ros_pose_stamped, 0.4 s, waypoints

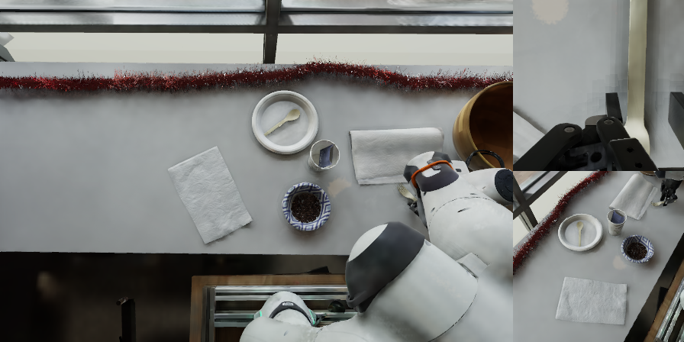R 341 -425 21, 0 1 -100, -71 70 1, 36. Camera 265 83 940, 19 0 -98, -1 -100 0
pose: {position: {x: 0.3410, y: -0.4251, z: 0.0209}, orientation: {x: -0.388, y: 0.922, z: 0.004, w: 0.003}}
gripper: {position: 0.0361}

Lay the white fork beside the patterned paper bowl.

pose: {position: {x: 0.3422, y: -0.4284, z: 0.0157}, orientation: {x: -0.389, y: 0.921, z: 0.004, w: 0.000}}
gripper: {position: 0.0360}
